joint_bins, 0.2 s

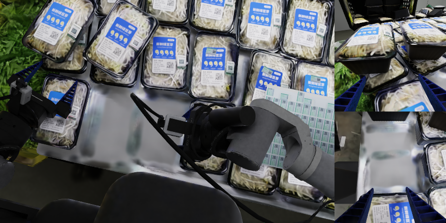R joints -46 -49 53 -123 -66 68 -110, 271 -14 123, -1 54 -84, 100 3 1, 66. L joints 21 61 -25 -105 61 -25 105, 353 317 107, 92 -29 -26, -30 -95 1, 103. Camera 143 -12 1122, 17 4 -98, 21 -98 0

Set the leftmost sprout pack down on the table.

128 128 128 128 128 128 128 162 126 132 126 132 126 124 122 255
